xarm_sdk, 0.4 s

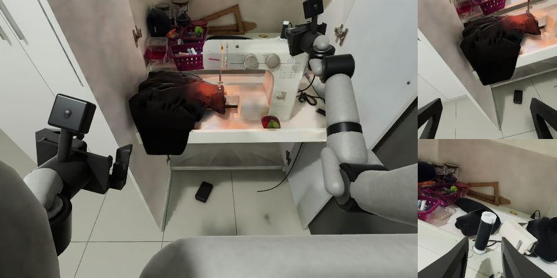R 768 -208 322, 97 26 -1, 25 -94 22, 32. L 324 255 280, 93 -6 -37, -16 -96 -25, 89. Base. Camera 62 61 558, 69 0 -72, -1 -100 -1
right.set_servo_cartesian([767.6, -207.7, 322.4, 91.3, -77.3, 103.8])
right.set_gripper_position(305)
left.set_servo_cartesian([323.7, 254.9, 279.7, -146.7, -63.4, -40.1])
left.set_gripper_position(842)
base.move(0.0, 0.0, 0.0)

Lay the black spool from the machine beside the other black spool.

right.set_servo_cartesian([788.6, -198.3, 323.8, 92.1, -86.4, 103.3])
right.set_gripper_position(299)
left.set_servo_cartesian([323.7, 254.8, 279.6, -146.8, -63.5, -40.1])
